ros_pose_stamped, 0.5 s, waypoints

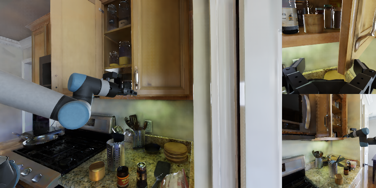R 533 -175 517, 93 -32 -17, -33 -94 0, 85. Camera -29 -500 518, 91 42 0, 42 -91 -1
pose: {position: {x: 0.5329, y: -0.1749, z: 0.5170}, orientation: {x: 0.754, y: -0.128, z: 0.635, w: 0.106}}
gripper: {position: 0.0847}

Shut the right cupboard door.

pose: {position: {x: 0.5660, y: -0.1498, z: 0.5166}, orientation: {x: 0.759, y: -0.096, z: 0.639, w: 0.079}}
gripper: {position: 0.0848}
